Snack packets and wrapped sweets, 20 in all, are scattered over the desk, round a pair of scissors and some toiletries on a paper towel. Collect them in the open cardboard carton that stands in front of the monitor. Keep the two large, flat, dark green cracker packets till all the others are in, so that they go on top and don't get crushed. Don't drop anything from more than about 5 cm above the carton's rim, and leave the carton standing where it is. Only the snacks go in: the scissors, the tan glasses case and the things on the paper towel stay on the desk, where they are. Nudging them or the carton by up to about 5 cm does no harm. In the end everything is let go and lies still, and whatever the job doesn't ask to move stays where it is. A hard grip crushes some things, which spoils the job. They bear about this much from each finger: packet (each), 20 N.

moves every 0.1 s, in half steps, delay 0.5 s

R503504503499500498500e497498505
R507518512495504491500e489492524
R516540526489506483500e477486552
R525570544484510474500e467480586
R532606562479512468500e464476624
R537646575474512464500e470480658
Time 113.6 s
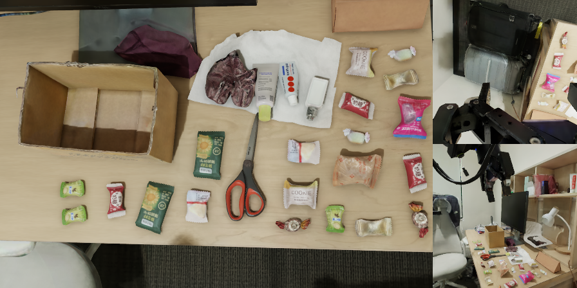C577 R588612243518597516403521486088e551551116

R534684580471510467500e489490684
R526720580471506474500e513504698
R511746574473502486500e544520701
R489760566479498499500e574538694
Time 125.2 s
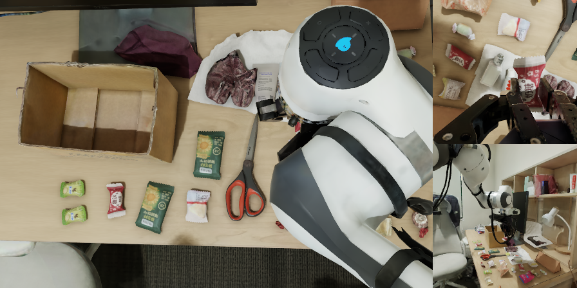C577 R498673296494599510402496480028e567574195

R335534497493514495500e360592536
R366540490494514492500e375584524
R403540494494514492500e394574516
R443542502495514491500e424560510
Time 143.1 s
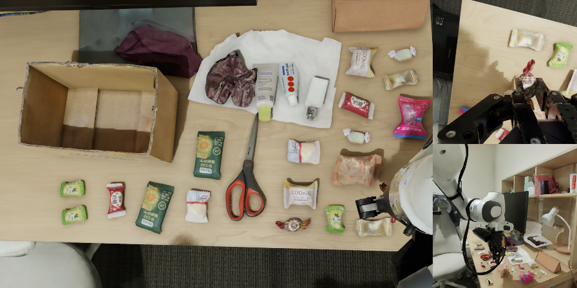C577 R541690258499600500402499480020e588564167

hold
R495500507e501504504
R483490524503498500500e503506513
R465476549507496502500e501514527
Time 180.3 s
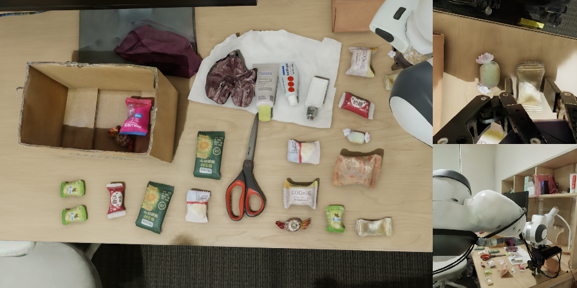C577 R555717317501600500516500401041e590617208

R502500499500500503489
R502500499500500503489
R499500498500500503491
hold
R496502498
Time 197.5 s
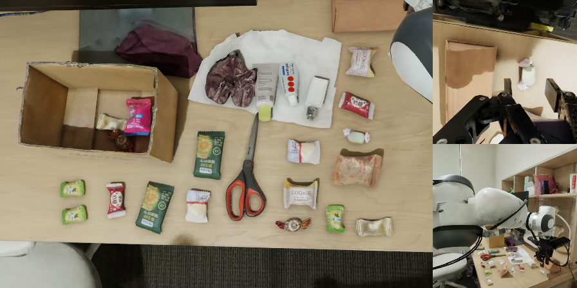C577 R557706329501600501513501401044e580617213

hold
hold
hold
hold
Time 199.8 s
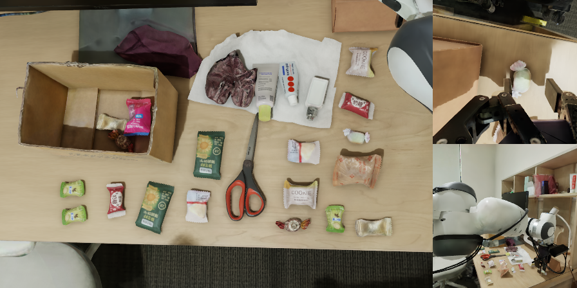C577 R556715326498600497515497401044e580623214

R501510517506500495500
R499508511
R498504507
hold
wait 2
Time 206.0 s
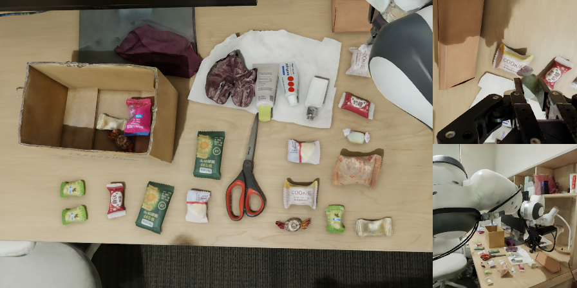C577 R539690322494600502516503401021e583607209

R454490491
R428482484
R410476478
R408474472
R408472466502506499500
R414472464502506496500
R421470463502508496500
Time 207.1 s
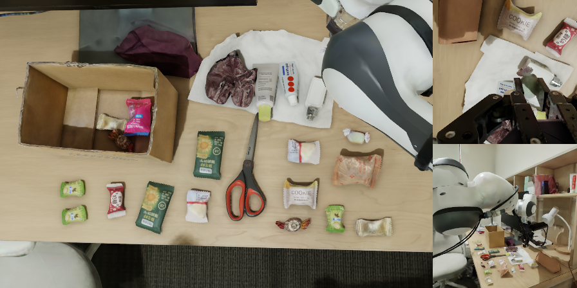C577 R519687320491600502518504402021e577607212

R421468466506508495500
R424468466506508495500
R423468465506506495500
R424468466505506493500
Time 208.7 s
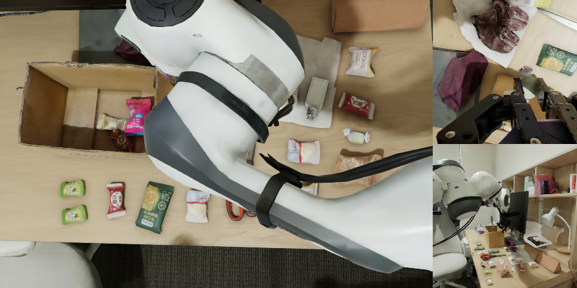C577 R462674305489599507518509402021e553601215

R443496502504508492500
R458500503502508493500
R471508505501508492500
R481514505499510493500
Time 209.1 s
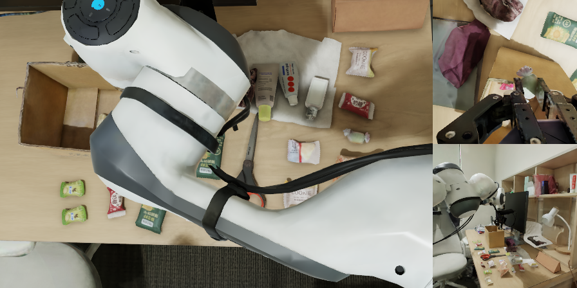C577 R447671303488599509518511402021e544601215

R487518506499510493500
R490518503499508493500
R494516502499508493500
R498516501499508493500
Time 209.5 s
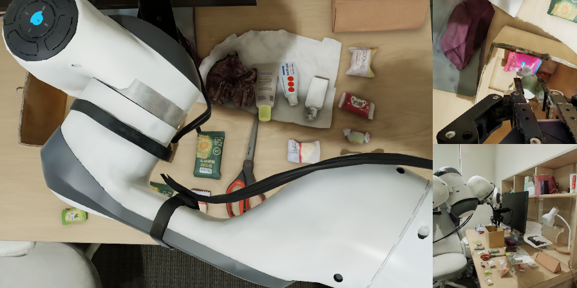C577 R439671302489599511519513403021e536603215

R503516500501508494500
R504518502499508493500
R506518501501508494500
R507514502501508494500
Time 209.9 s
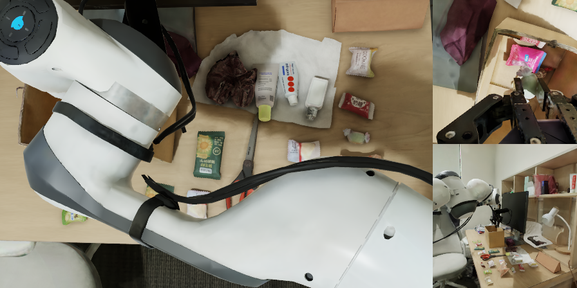C577 R435673303489599511518513403021e531605215

R508510501501508494500
R510506502501508494500
R510504502501508494500
R510504502501508494500
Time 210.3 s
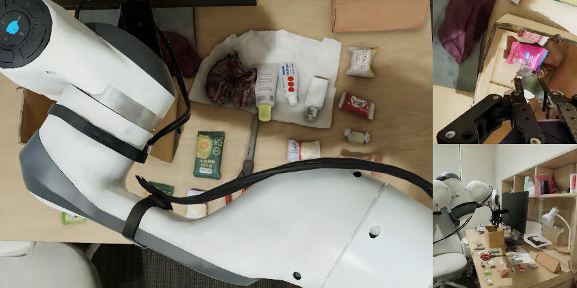C577 R433675303490599511518513402021e530606215

R508504501501508494500
R510504500499506496500
R506502498
R504502499
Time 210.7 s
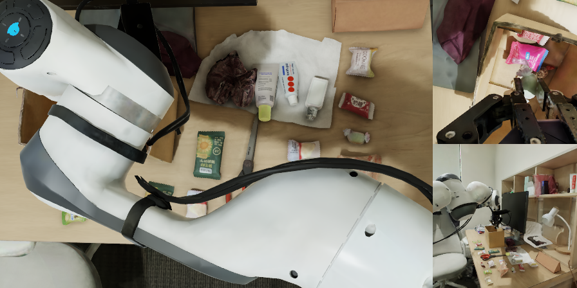C577 R433675303490599511518513402021e529607215

hold
hold
hold
hold
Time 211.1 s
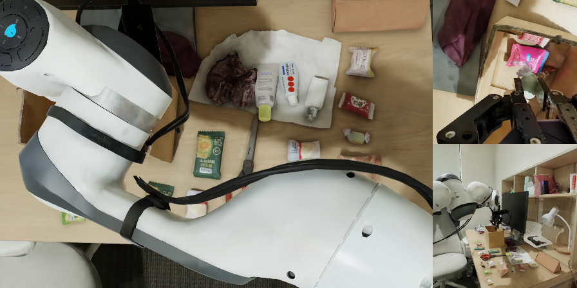C577 R434676303492599511515513402021e529607215

R500498500500500500527
R500498500500500500527
R512484493500500500523
R524472486500500500514
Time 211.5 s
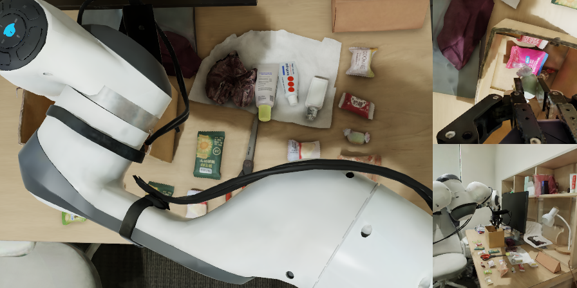C577 R434676303492599511515512402021e528607215

R550470473499502498505
R577470459
R577478456
R587488445497500497500
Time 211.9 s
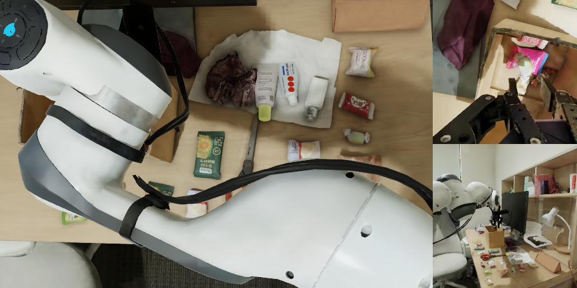C577 R434676303492599511515512402042e529606215

R591498437
R593504430497502497500
R568504440
R568510440
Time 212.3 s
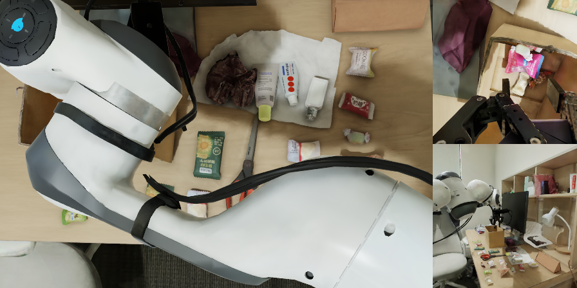C577 R440673302492599511513512402047e535604215

R568516438498500501500
R577520433
R563512444
R567512443500502503500
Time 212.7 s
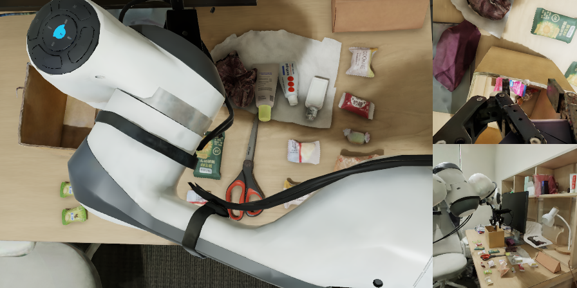C577 R453673297495600509512509401047e548599215

R570514441
R577518436500502500500
R559510445
R563512444
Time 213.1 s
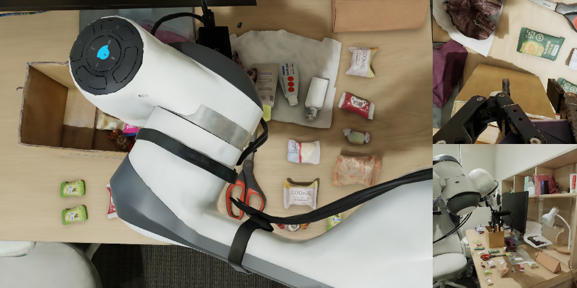C577 R463677291496600507511507401047e559596212

R566514442503502500500
R576518439503502500500
R561510448
R564510449503502500500
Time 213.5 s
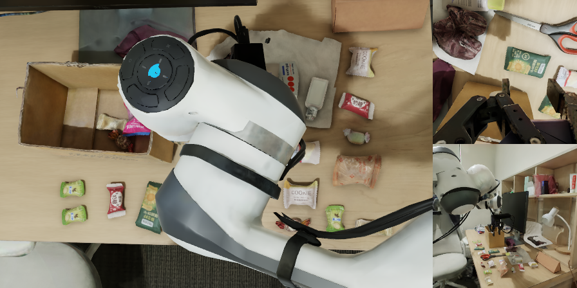C577 R472681286496600505510505401047e568595210

R567512446
R574518443504502499500
R556510452
R561512448
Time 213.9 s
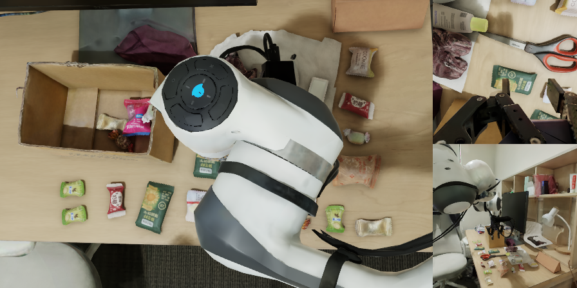C577 R481685281496600503509503400047e576593206

R564514446504500499500
R574518443503502497500
R556510452
R558510451
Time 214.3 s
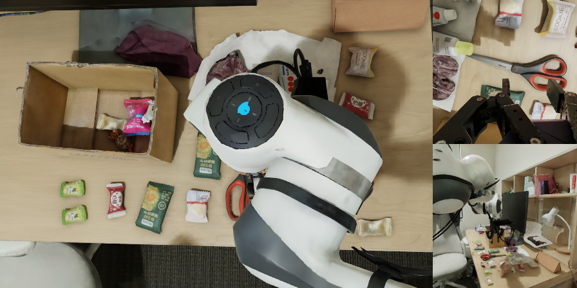C577 R491688276497600502507502400047e583592202

R561512448
R572516442504500499500
R556510452
R558510451
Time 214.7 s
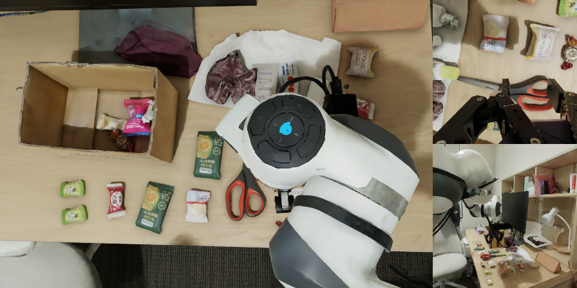C577 R502692270498600500505500400047e591591197

R561512448504498499500
R570516444
R552510453
R555512450504496499500
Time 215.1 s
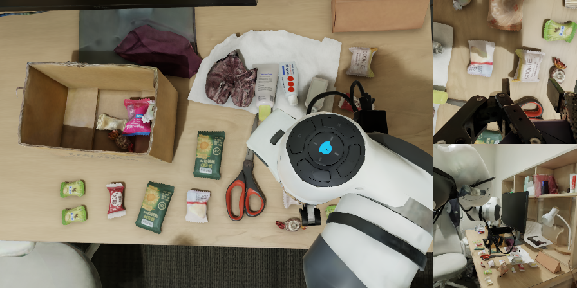C577 R512696265499600499503499400047e597591191

R557512449504494499500
R559514450504494499500
R552512456503494500500
R544510459504492502500
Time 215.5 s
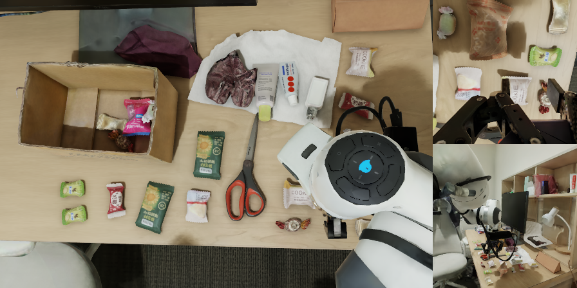C577 R520699261500600499501499400047e602590186

R535510464504492502500
R529508466506492501500
R523508468506492501500
R519506472506492501500
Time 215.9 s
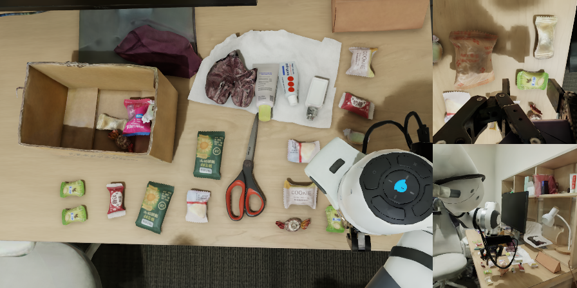C577 R529702256501600498499498400047e607590180

R513502474504492502500
R511500476504492502500
R511500478504492502500
R512502477506492501500
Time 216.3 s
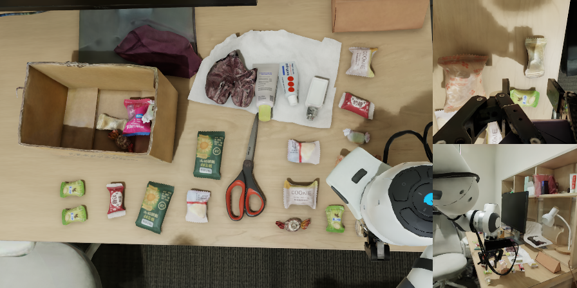C577 R534704253501600498499498400047e609590175

R514502476506492501500
R511502478506492501500
R505500481505492503500
R500498484505492503500
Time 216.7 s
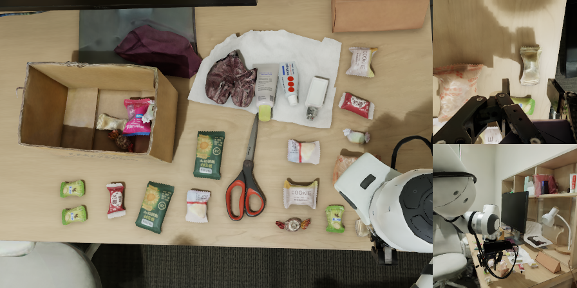C577 R537705252501600497499497400047e611590173

R497496484504492502500
R497496484504492502500
R497496484504492502500
R499496486504492502500
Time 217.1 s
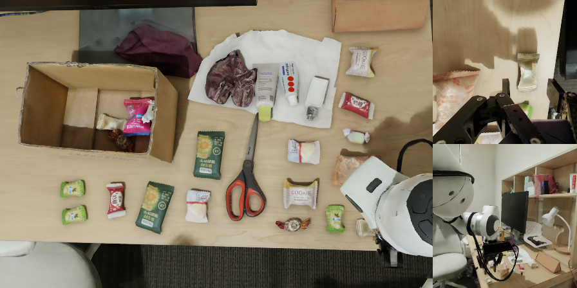C577 R539705251501600498499498400047e611590172

R500496490503496500500
R499496496
R497496500
R497496503
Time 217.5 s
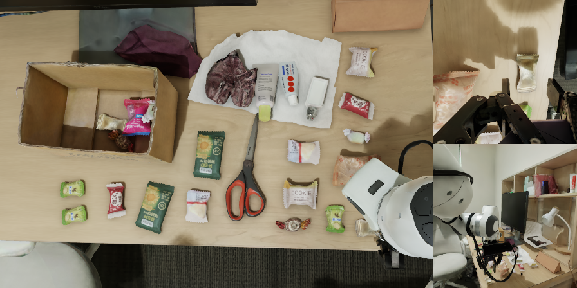C577 R538705250500600499501499400047e611588171

R494496502
R494498502
R494498502
R495498504
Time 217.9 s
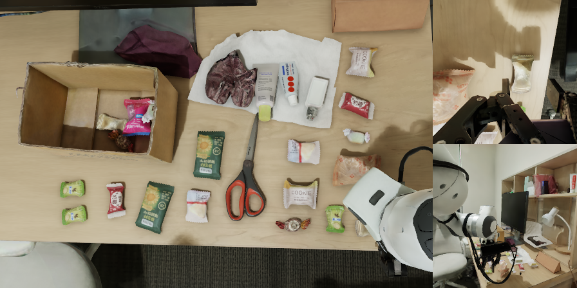C577 R539705248501600500503500400047e610586169

R495498504
R497498505
R498498504
R498500504
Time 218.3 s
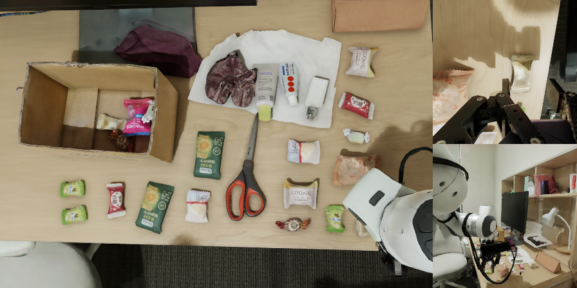C577 R539705248500600500503500400047e610585169

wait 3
R497520503
R495536504501500502500
R497542505
R497546505
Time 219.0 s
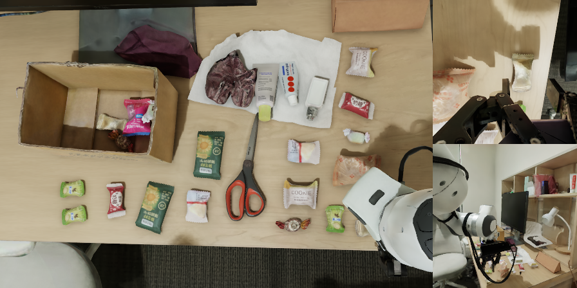C577 R539705249500600500503500400047e610585170

R498544507
R498540507
R498534507
R495530507
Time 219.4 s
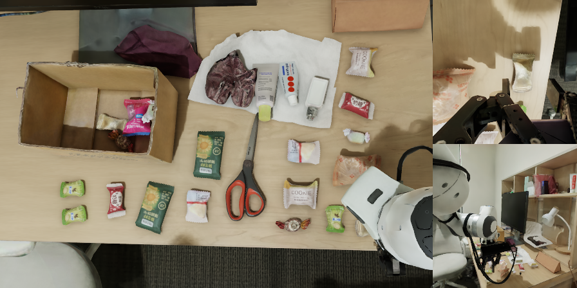C577 R538707249500600499503499400047e610586171

R495524507506504501500
R495522504504504499500
R497522503504504499500
R498522501503506500500
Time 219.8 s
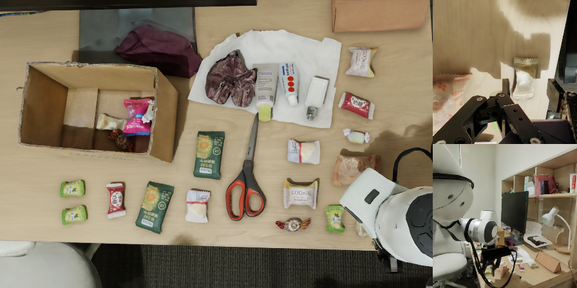C577 R539712249500600499505499400047e610589173

R500520500503506500500
R498516501503506500500
R497514503504506499500
R497512503506506501500
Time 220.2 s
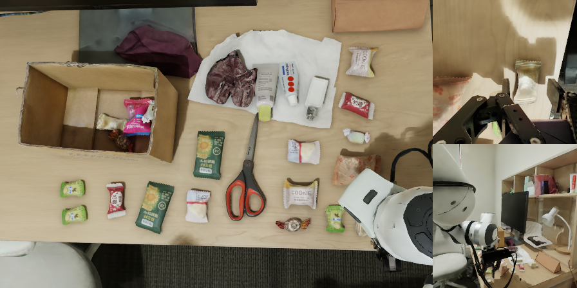C577 R538714249500600499506499400047e610590175

R497510503506506501500
R497510503506504501500
R496510498
R495506497
